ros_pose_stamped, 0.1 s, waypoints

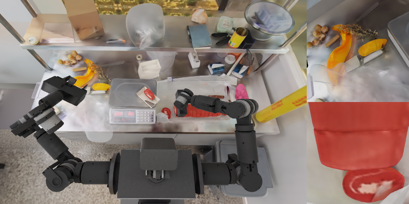R 417 -163 70, 12 1 -99, -99 -6 -12, 86. L 422 406 386, 75 -2 -66, -33 -88 -35, 86. Camera -3 25 1098, 41 -2 -91, 1 -100 2
right_pose: {position: {x: 0.4166, y: -0.1627, z: 0.0698}, orientation: {x: -0.727, y: 0.684, z: -0.039, w: 0.045}}
right_gripper: {position: 0.0860}
left_pose: {position: {x: 0.4219, y: 0.4063, z: 0.3863}, orientation: {x: -0.881, y: 0.230, z: -0.403, w: 0.094}}
left_gripper: {position: 0.0860}

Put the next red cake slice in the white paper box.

right_pose: {position: {x: 0.4166, y: -0.1626, z: 0.0488}, orientation: {x: -0.733, y: 0.678, z: -0.038, w: 0.045}}
left_pose: {position: {x: 0.4219, y: 0.4065, z: 0.3863}, orientation: {x: -0.881, y: 0.230, z: -0.403, w: 0.095}}
